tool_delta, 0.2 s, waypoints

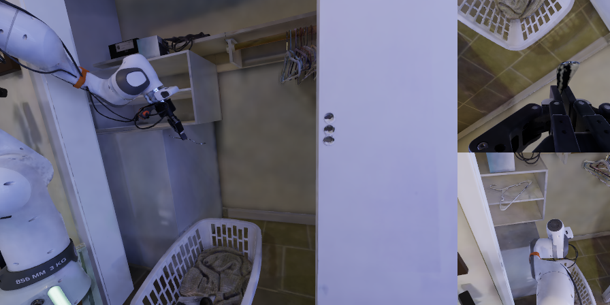R -209 80 799, 34 91 24, -47 -5 88, 8. Camera 849, -2 21 98, 100 10 0

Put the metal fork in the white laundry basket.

R514468527505504511492
